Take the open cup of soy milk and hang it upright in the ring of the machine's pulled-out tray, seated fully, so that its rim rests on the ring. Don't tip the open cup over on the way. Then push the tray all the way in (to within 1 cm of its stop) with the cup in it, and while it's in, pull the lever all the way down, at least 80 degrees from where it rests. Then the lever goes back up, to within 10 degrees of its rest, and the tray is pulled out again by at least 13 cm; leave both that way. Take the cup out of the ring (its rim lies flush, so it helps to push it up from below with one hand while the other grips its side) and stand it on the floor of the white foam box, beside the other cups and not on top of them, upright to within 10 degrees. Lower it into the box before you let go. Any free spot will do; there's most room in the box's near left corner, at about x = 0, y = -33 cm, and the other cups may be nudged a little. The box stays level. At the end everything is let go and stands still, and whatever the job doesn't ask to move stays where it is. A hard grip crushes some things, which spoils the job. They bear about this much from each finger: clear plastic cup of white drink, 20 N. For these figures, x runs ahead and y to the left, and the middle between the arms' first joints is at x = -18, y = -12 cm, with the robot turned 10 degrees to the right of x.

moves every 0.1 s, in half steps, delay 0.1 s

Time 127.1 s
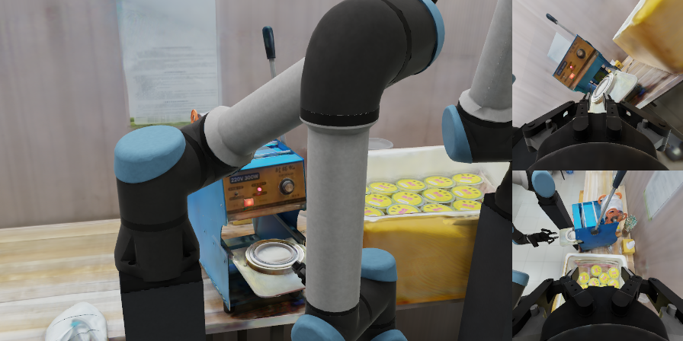C523 R583564596451587490479499598085 L523659491461506592545588513026

L505584481471506607500
L489572519480504576500
L478556549486502550500
L475534559493500529500
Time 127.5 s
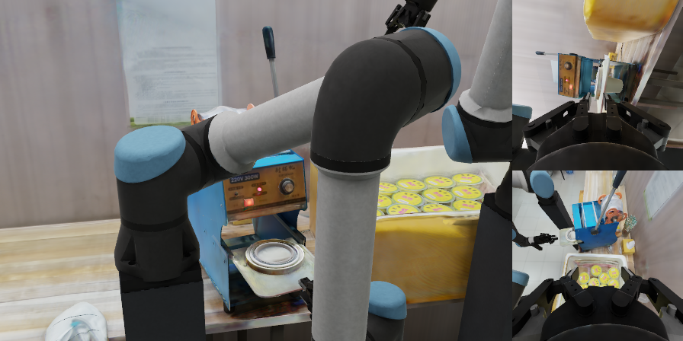C523 R583564596451587490479500598085 L524668489462501593507600502026

L474520561496500515500
L481510546499500508500
L485504532
L491502519
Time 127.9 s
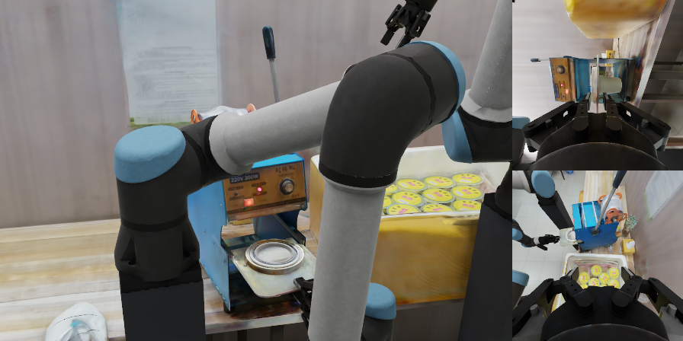C523 R583564596451587490479500598085 L521670495462501593501600500026

L494500511
L495500507
L495500505
L495500505
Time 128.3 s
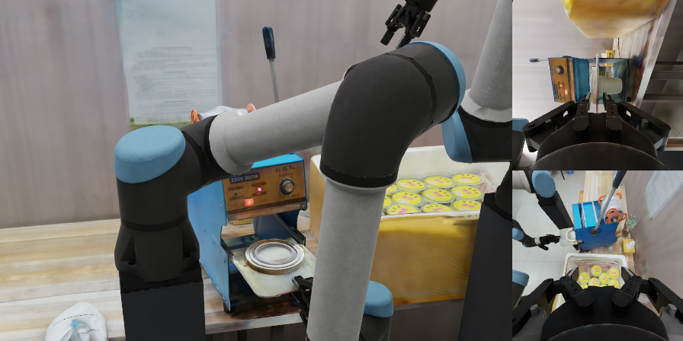C523 R583564596451587490479500598085 L521670496462501593501600500026

L497500504
hold
hold
hold
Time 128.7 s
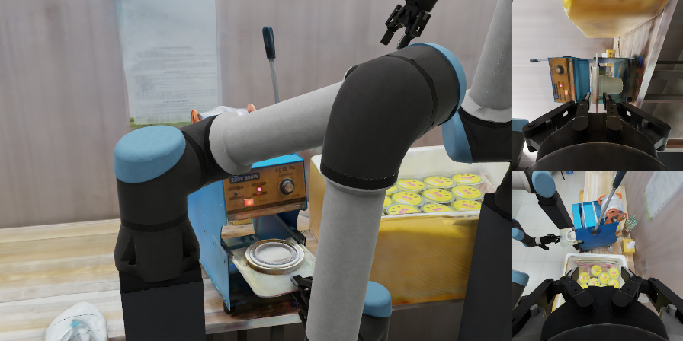C523 R583564596451587490479500598085 L520670496462500593500600500026

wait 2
L500500500500500500474
L500500500500500500474
L500500500500500500474
hold
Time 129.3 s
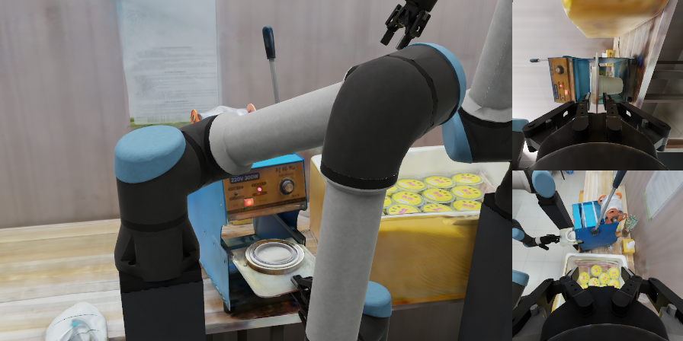C523 R583564596451587490479500598085 L520670496462500593500600500015

R488498500497502504500 L497500508500500500485
R475498502495504505500 L494500515500500500494
R441492503490508515500 L483500542500500500494
R408488504484512522500 L473500567500500500494
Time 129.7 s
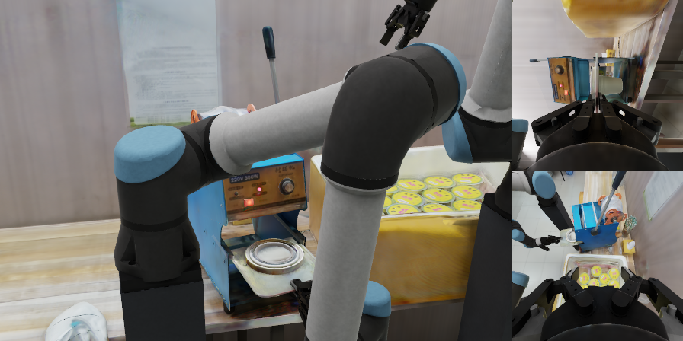C523 R581564596450586489480501598085 L520670497462500593500600500006

R366480505479520533500 L463498595
R331476506473524542500 L453498616
R304472508470528548500 L447498629
R288470507467530554500 L444498639
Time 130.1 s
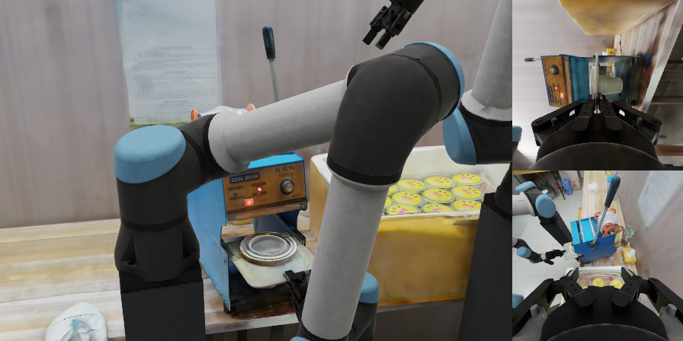C523 R565561597437577487488507599085 L515670509462500592500600500006

R281470504465530555500 L444498641
R279470502463530557500 L444498641
R296472498466526551500 L451498622
R314474497468524548500 L460498603
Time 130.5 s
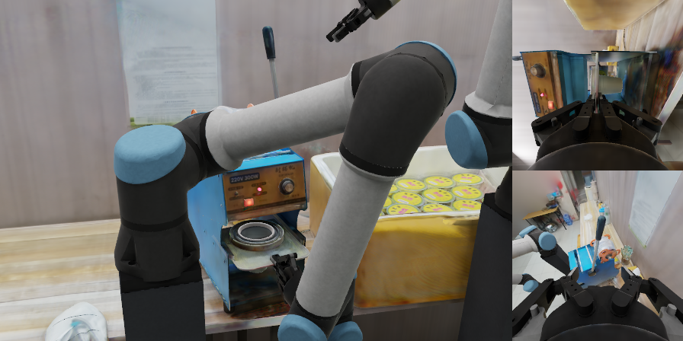C523 R539558599420558487499519598085 L509670525462500592500600500006

R353480493474518536500 L470498576
R388484493479512529500 L477498557
R429490491487508518500 L486498536
R459494494492504511500 L490498523
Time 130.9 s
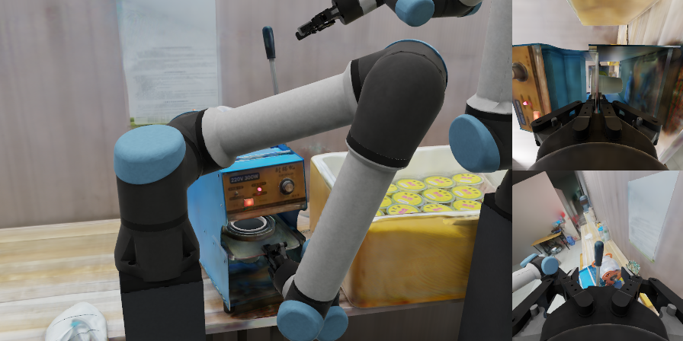C523 R522555599411545488502529596085 L505670534462500592500600500006

R479498495495502505500 L494498513
R488500496 L497498508
R495502495 L497498504
R497502495
